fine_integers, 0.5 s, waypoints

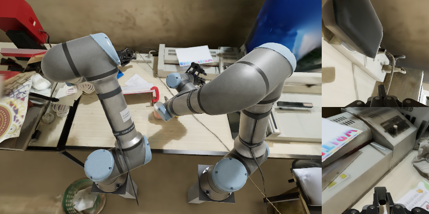R 569 -197 76, 55 -58 -61, -72 -69 1, 14. L 719 234 78, 50 -69 -53, 36 -39 85, 0. Camera -157 1 948, 51 3 -86, 7 -100 0
56945,-19704,7553,23361,-9841,11503,1433,71946,23378,7809,20155,7309,3295,16

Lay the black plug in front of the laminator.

55142,-27109,4275,20825,-9291,14084,0,71954,23383,7795,20155,7303,3304,18
